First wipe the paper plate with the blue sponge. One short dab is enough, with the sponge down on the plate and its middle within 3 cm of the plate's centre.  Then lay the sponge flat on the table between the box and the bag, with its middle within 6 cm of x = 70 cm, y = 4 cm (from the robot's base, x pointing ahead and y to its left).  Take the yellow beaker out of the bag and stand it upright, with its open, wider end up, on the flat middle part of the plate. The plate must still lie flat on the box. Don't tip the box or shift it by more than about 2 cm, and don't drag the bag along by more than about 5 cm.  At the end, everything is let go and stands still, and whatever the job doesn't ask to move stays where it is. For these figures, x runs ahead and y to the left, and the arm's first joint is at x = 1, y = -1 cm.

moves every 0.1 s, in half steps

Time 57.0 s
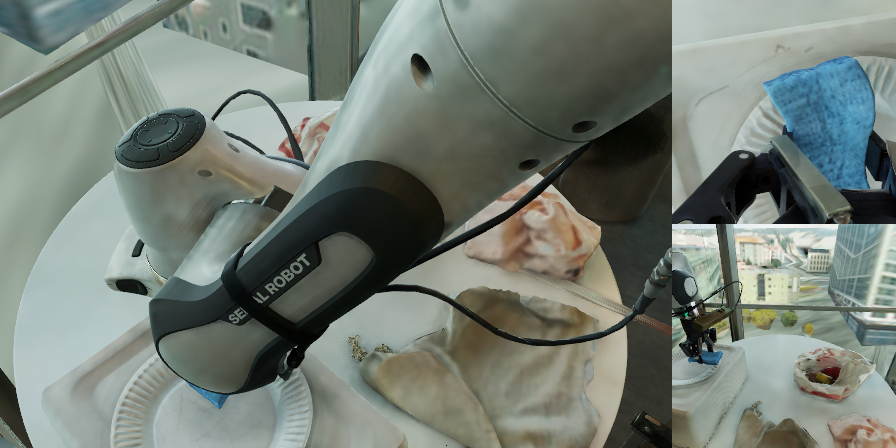C546 R471657346505600507560503420048e551521294

R547476553496496496490
R545476553494494496490
R546476565494494496490
R539476552494496496490
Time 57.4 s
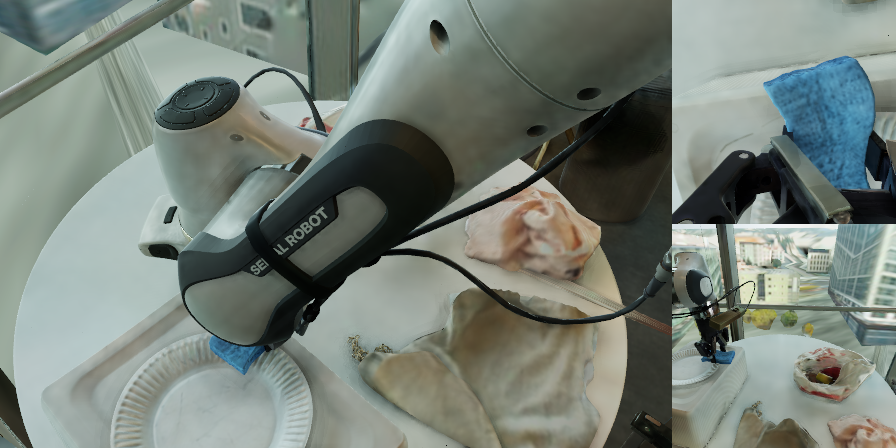C546 R476656356506600507560502420048e553521297

R539478556494496498490
R539482558494496498490
R542486566494496498490
R533488552494496498490
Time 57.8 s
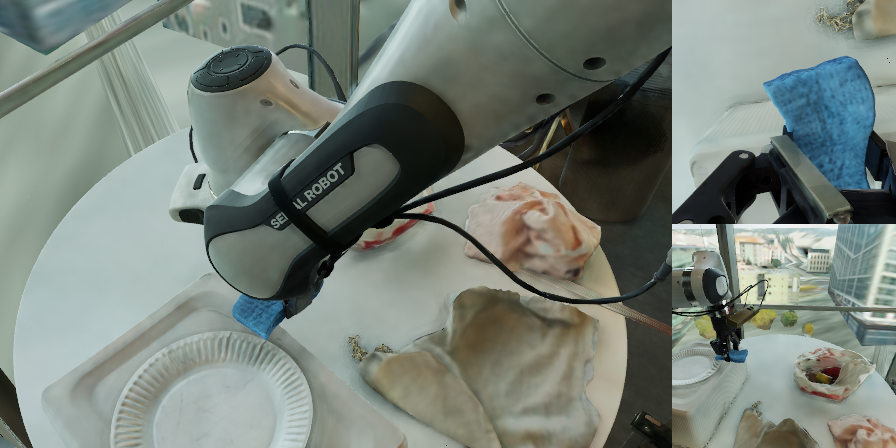C546 R481655365506600508560503420048e554521300

R533488556494498498490
R533488558492498498490
R536488568492496498490
R529488552492496498490
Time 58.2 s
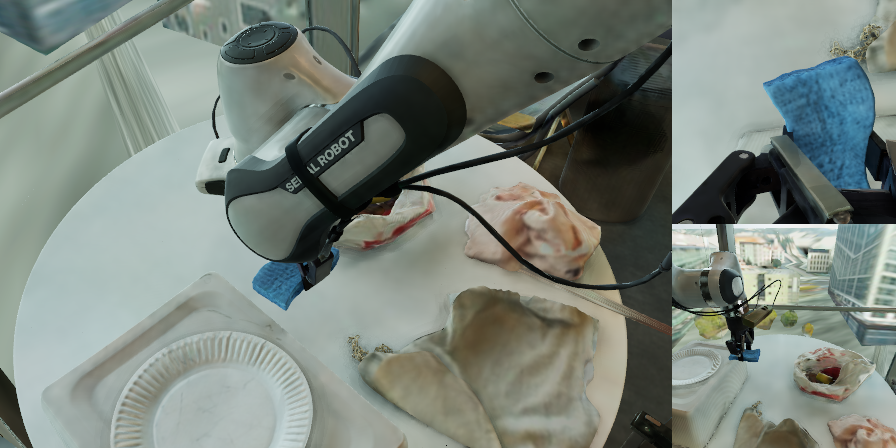C546 R487655378506599509561503421048e555523305

R531488554492498498490
R531488556490498499490
R534488566490498501490
R525488553490498501490
